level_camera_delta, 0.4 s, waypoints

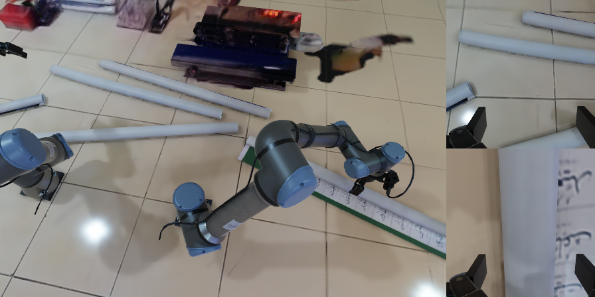R 586 1102 441, -1 100 0, -50 -1 -87, 87. L -823 723 840, 11 88 46, 99 -3 -17, 88. Camera 1149, 0 87 50, 100 0 0

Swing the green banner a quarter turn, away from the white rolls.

R499512501500500500500
